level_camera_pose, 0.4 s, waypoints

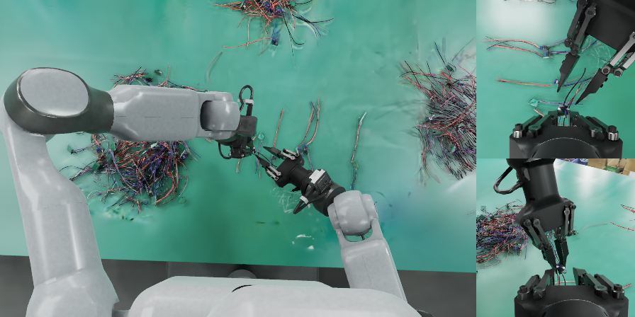R 63 1117 230, -61 58 54, 66 0 75, 31. L 35 1143 244, 31 95 -4, -14 0 -99, 17. Camera 1244, 0 98 19, 100 0 0
R516779308439558554566500575031 L509786311531595496486500401017

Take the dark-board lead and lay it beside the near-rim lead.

R515780307438558552564500577032 L509786311531595496486500401000
